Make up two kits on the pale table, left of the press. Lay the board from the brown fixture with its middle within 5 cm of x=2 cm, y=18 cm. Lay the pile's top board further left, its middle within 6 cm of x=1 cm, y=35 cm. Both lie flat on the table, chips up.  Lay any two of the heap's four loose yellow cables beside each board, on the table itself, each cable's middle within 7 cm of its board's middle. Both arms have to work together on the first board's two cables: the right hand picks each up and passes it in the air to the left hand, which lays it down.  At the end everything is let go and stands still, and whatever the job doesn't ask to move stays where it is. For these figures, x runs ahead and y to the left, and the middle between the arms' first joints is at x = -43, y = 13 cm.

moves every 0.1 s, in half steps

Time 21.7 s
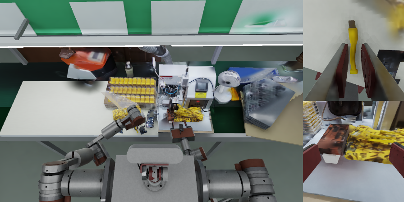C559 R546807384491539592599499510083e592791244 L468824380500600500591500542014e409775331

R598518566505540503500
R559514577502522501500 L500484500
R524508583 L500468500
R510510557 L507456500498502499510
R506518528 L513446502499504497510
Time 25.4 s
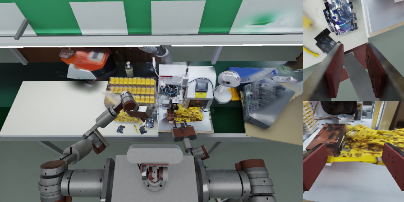C559 R546808386484540590598499518066e601792251 L488796381535593490590463475024e406763344

R405486469492430495490
R421488479493442496490
R443488492498456496490
R433488492496450495490
R421488493493440496490
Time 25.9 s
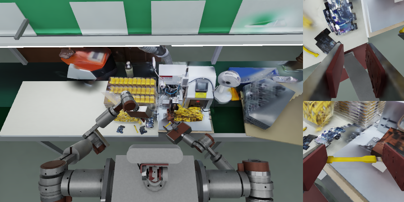C559 R523805379442547566574498567066e631788282 L488796381535593490590463475024e406763344

R412486499493434496490
R402486503492428495490e528424691
R420484505493438496490
R437484504494452498490
R435488505498474499490
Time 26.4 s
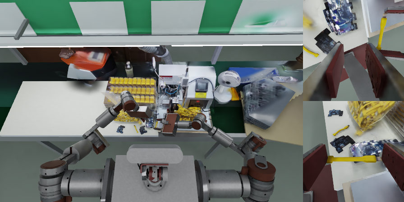C559 R503803380419553524529500596066e636773321 L488796381535593490590463475024e406763344

R427492505500494500490e420526509
R438496503e421536486
R450498500
R474498502
R496498502
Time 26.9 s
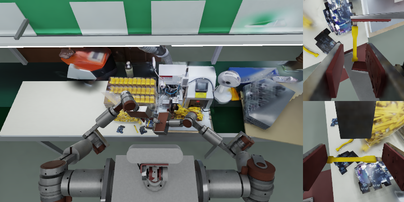C559 R490803380418553523527501596066e622777322 L488796381535593490590463475024e406763343

hold
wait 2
L501510498
L508520496
L512532493
L514542493
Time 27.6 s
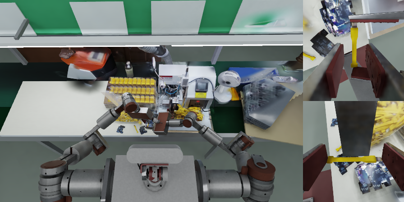C559 R490803380418553523527501596066e622777322 L490801381535593490590463476024e406765342

L513536494
L511526495
L506512499500500500482e491498503
L500504500500500500482e488494507
hold
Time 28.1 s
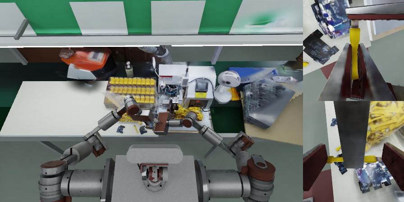C559 R490803380418553523527501596066e622777322 L492806380535593490590463475005e406766341

hold
hold
hold
R500502500500500500519 L500500500500500500506
R500502500500500500519
R500500500500500500508
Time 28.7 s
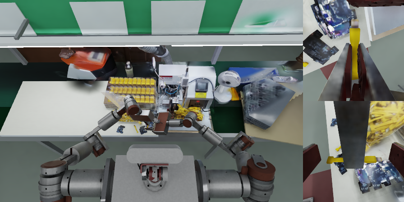C559 R490803380418553523527501596084e623777322 L492806380535593490590463475005e406766341

hold
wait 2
R517500497 L483498501
R530500494 L464498500
R555502493 L458504499499490504500
R573502491e552506460 L460508495500480512500
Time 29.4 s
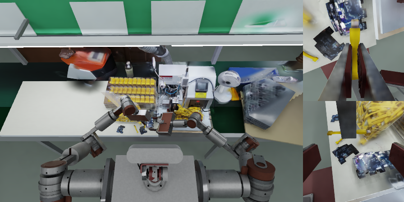C559 R499802379418553523527500596084e628777318 L486805380534594492592465480005e402767340

R561504495498514499500e536516449 L447518489499460523500
R542506499496528499500 L434528488497444534500
R548506500497546498500 L432532487497440537500
R561508502496562495500 L433532485497438537500e533526469
R568510499496566495500 L453528488500456526500e531524470
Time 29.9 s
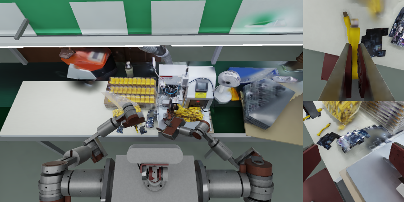C559 R515804379435556551563503577084e629785299 L469813377506600501595494531005e405772334

R569510500494568494500 L472526491499472516500
R570508503494568494500 L483544496499486509500
R567508503495568497500 L495560497
R554506502495558497500e390520416 L498546496
R541506503495544497500e404510439 L498528499
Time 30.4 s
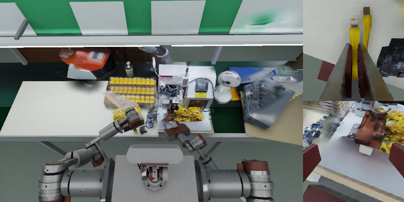C559 R532805381476561576596502528084e606794275 L466824376500600500591500541005e406776329

R549506509496534499500 L500514500500500500514e507510486
R565508514498528499500 L498502499500502500506e509508489
R591514529498536496500
R611518542495544497500
R594514564497536498500 L500486500
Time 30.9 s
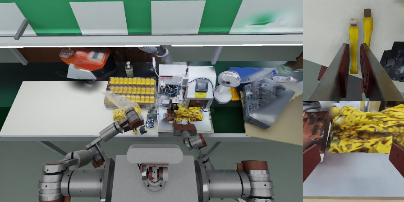C559 R554809389504564577600501494084e597794272 L465824376500600500592500540011e406777328

R570510582498524499500 L500472500
R539508586498512499500 L487456501501502498500
R514502584 L472442503501504498500
R503506554 L434446509501514496500
R501516524 L400456513500524493500
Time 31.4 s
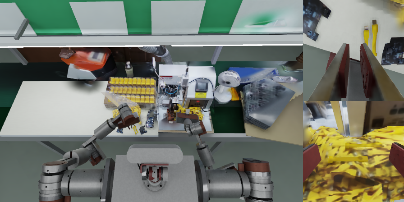C559 R562811407511564576599500485084e595793286 L456812377503600501595497532011e399775330

R500510507 L383462514502524494500
R501502503 L379462516503522492500e402490488
L376462517503522492500e404486485
L381462513503524492500
L390464514502522494500
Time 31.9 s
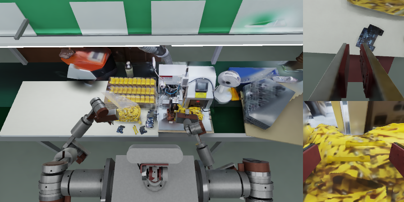C559 R562813408511565575599500485084e595793286 L424801380511599501599489508011e373770328

L397466514502518494500
L431476510501512496500
L458488506499506497500
L482494502
L496498499e504504498
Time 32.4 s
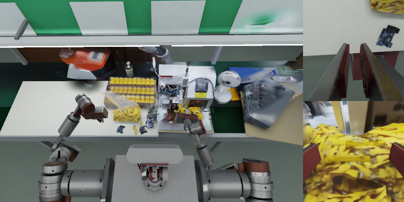C559 R562813408511565575599500485084e595793286 L410797382514599500599486500011e361765327

Le508506498
hold
hold
hold
R499510502
R496518502501498498500
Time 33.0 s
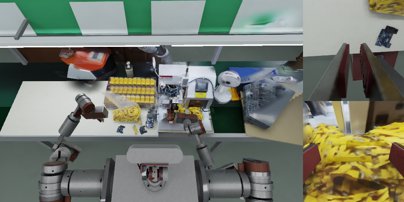C559 R561814408511564576599500486084e595793286 L411796383514599500599486500011e362766327

R497518501
R500514500
R500508500500500500473
R500504500500500500473
R501502498500500500489
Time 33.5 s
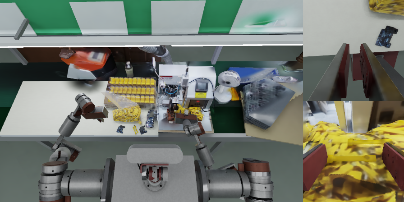C559 R561816409511563577599500486066e596793285 L411796383514599500599486500011e362766327

R500500500500500500492
R500500500500500500492
R500500500500500500492
R500486500
R501470498
R494472470
R488478442
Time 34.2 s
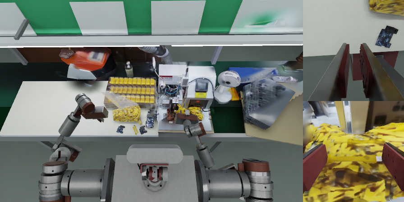C559 R561811404511564576599500486066e596793284 L411796383514599500599486500011e362766327

R477486425
R468488421
R462490441500486500490
R460492462500472500490
R437492465500452500490
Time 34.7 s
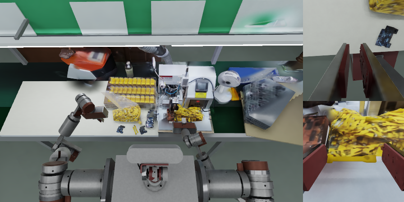C559 R550808388498564577600500502066e598794274 L411796383514599500599486500011e362766327

R410490462500434500490
R410490470499436502490
R413492479499444502490
R403496484500454500490
R395496488500462500490
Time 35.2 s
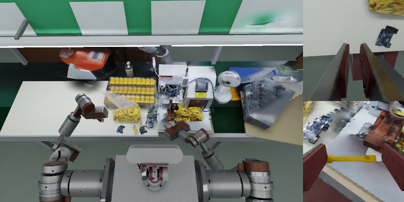C559 R525807381460565565585500553066e611793285 L411796383514599500599486500011e362766327

R381498496500462500490e464494555
R370502498502458501490e455490564
R364502496501458503490
R364502499499458502490
R366502500500458500490
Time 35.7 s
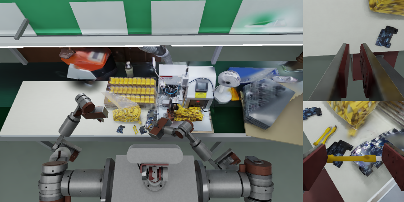C559 R490809380438565544558500581066e599789302 L411796383514599500599486500011e362766327

R365502498500456500490
R364510496499462502490
R368518497501472503490
R382530494502486501490
R395540496
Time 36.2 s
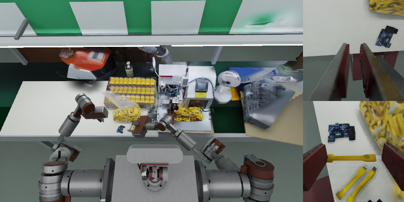C559 R456816379429565527536501593066e581781316 L411796383514599500599486500011e362766327

R431544495
R466546497
R487534498
R495520497
R498510499500500500514
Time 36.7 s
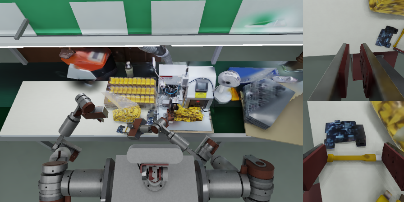C559 R449824379429564527536500593069e573779315 L411796383514599500599486500011e362766327

R500502500500500500512e506496513
Re507496514
hold
hold
hold
R500482500
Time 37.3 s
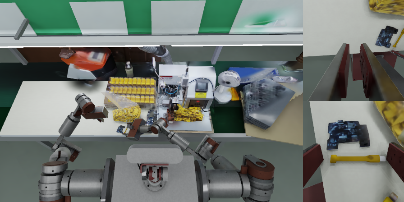C559 R448824378428564527535500594077e575779316 L411796383514599500599486500011e362766327

R503466499
R537454488
R566446476
R601454478500510500506
R629466482498520499506
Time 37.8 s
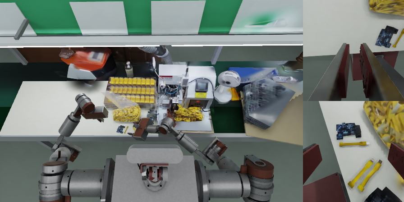C559 R464810374429564530540501592082e586784312 L411796383514599500599486500011e362766327

R640478499501540498500
R639490510501556498500
R642496510501558498500
R642496510501558498500
R644498511498558499500
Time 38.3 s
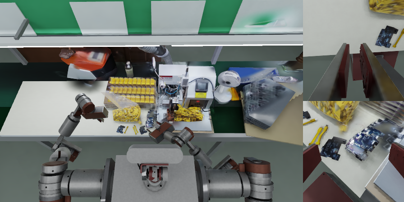C559 R503807377454564561580501560083e599793289 L411796383514599500599486500011e362766327

R641494511500558500500
R642496514501558498500
R640498516501558498500
R638504523500550500500
R634508529500542500500
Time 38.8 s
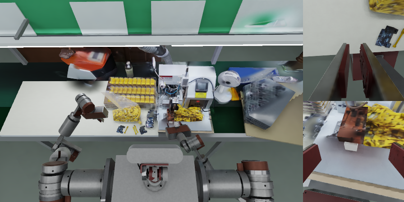C559 R540807382490564576599501512083e599794273 L411796383514599500599486500011e362766327

R632512539501540498500
R629516544500538500500
R597512571500526500500
R565508598498516499500e494494568
R533500606500508500500
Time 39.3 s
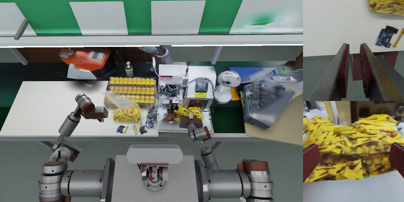C559 R568810401511565575599499486083e600794280 L411796383514599500599486500011e362766327

R511498600
R503506564
R500514529
R499510509
hold
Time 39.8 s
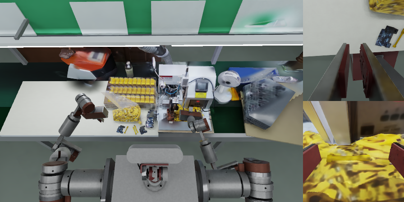C559 R569813413512565575599499485083e599792290 L411796383514599500599486500011e362766327

hold
hold
R495508504
R494518506503498499500
R498518503
R502514501
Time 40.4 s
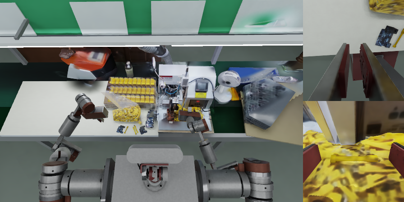C559 R567815414510564576599500486083e600792289 L411796383514599500599486500011e362766327

R500508500500500500474
R500502500500500500474
R500500500500500500489
R500500500500500500492
R498502499500500500492
R500500500500500500492
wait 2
R498486499
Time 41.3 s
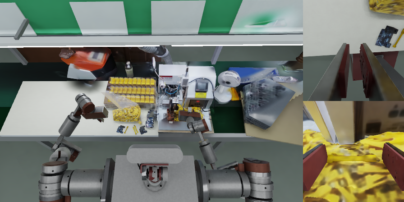C559 R568815414511564576599500486066e600793288 L411796383514599500599486500011e362766327

R499470497
R496472466
R490478436
R479488412
R470490399
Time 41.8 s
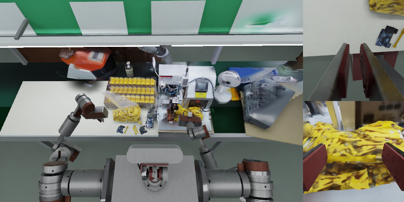C559 R565809399511563577599500486066e600794280 L411796383514599500599486500011e362766327

R459492420498486499490
R451494447498472499490
R418490458499452502490
R382488458499434502490
R371490468500432500490
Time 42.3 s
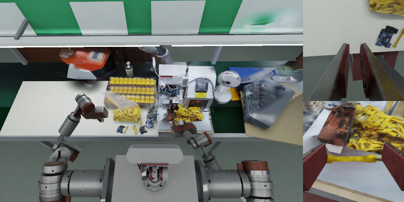C559 R541807384479565573596500528066e607794276 L411796383514599500599486500011e362766327

R368492475500434500490
R364496485500442500490
R364500492500452500490
R361502497500454500490e459488573
R358502498499452502490
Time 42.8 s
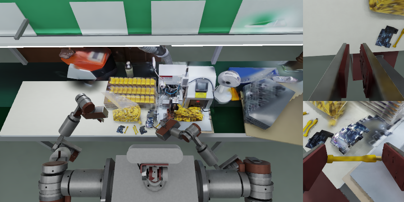C559 R504808380445565552569500572066e606791296 L411796383514599500599486500011e362766327

R358502498499452502490
R361502497502452501490
R361508497499456502490
R362514495499462502490
R372530495502480501490
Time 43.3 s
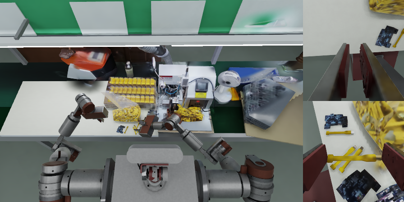C559 R467812380429565528536500593066e590783315 L411796383514599500599486500011e362766327

R383544495
R421548493
R457548493
R484536499
R494522498
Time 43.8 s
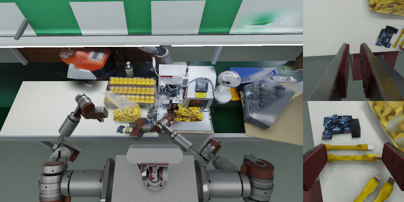C559 R453823379429565527535500594066e577781315 L411796383514599500599486500011e362766327

R500510500500500500514
R500502500500500500512
hold
Re505496511
Re505496511
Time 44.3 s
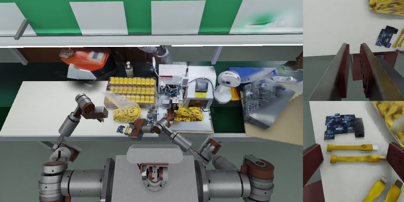C559 R452824378428564527535500594077e577781315 L411796383514599500599486500011e362766327

hold
hold
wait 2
R500484500
R500470500
R524446492
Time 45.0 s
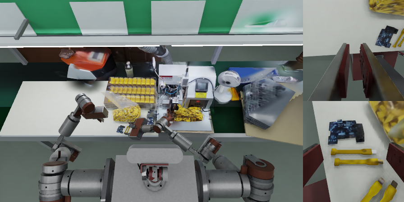C559 R453819378428564526535500594077e578780316 L411796383514599500599486500011e362766327

R549424484
R560420485
R563424484
R548450489
R529468493
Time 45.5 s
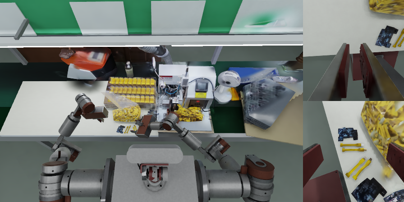C559 R467801374428564527535500594077e588781318 L411796383514599500599486500011e362766327

R514488497
hold
hold
hold
hold
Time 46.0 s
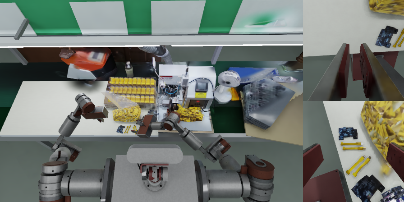C559 R468800374428564527535500594077e590781318 L411796383514599500599486500011e362766327

hold
hold
hold
hold
hold
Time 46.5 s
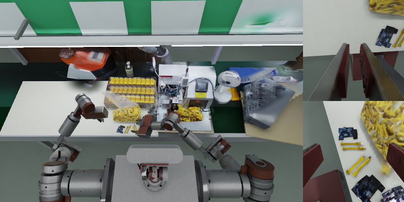C559 R468800374428564527535500594077e590781318 L411796383514599500599486500011e362766327

hold
hold
hold
hold
hold
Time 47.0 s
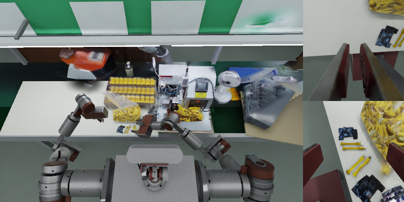C559 R468800374428564527535500594077e590781318 L411796383514599500599486500011e362766327

done
